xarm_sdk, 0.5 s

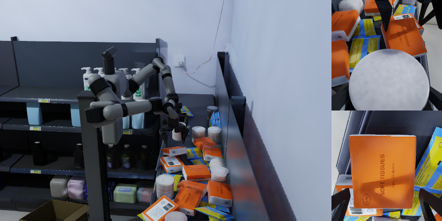R 380 -303 83, 8 -10 -99, 89 45 2, 89. L 390 -143 92, 15 -90 -41, -99 -17 0, 72. Camera 473 -1756 788, -9 94 -34, 100 9 0
right.set_servo_cartesian([379.6, -302.7, 82.9, 178.6, 7.4, 116.7])
right.set_gripper_position(839)
left.set_servo_cartesian([390.4, -142.8, 91.8, 179.5, -65.7, -79.6])
left.set_gripper_position(681)

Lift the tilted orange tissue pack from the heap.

right.set_servo_cartesian([379.7, -302.6, 83.2, 178.6, 7.5, 116.8])
left.set_servo_cartesian([390.6, -143.8, 98.4, 180.6, -66.3, -81.2])
left.set_gripper_position(292)
